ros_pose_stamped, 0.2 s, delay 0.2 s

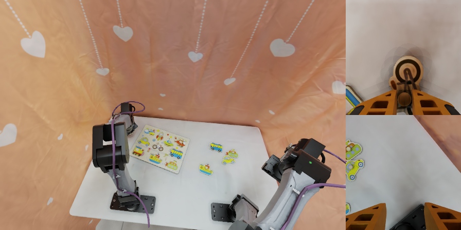R 128 -338 211, 27 -23 -93, -65 -76 0, 34. L 360 357 39, 29 30 -91, 77 -63 4, 11. Camera -109 62 811, 63 3 -78, 9 -100 3
right_pose: {position: {x: 0.1282, y: -0.3376, z: 0.2105}, orientation: {x: 0.923, y: -0.338, z: 0.171, w: 0.063}}
right_gripper: {position: 0.0335}
left_pose: {position: {x: 0.3600, y: 0.3572, z: 0.0393}, orientation: {x: -0.881, y: -0.423, z: -0.200, w: 0.074}}
left_gripper: {position: 0.0105}

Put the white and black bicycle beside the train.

right_pose: {position: {x: 0.1282, y: -0.3376, z: 0.2107}, orientation: {x: 0.923, y: -0.338, z: 0.171, w: 0.063}}
right_gripper: {position: 0.0338}
left_pose: {position: {x: 0.3489, y: 0.3617, z: 0.0451}, orientation: {x: -0.877, y: -0.430, z: -0.192, w: 0.092}}
left_gripper: {position: 0.0000}
